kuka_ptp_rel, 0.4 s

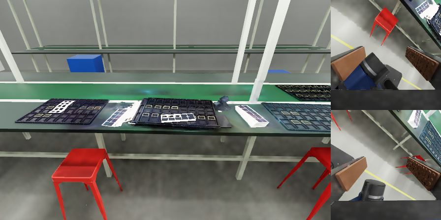R joints -86 74 150 -101 145 -32, 251 -506 257, 58 0 -82, 49 -80 34, 75. L joints -101 -75 -146 112 -153 150, 243 527 248, 53 -2 -85, 50 -80 33, 75. Torso joints 89. Base. Head 0 30. Camera 11 2 603, 87 1 -49, 1 -100 -1

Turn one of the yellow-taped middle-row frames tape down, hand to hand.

SET_base({forward 19.6, left 0.0, turn_left 0.00})
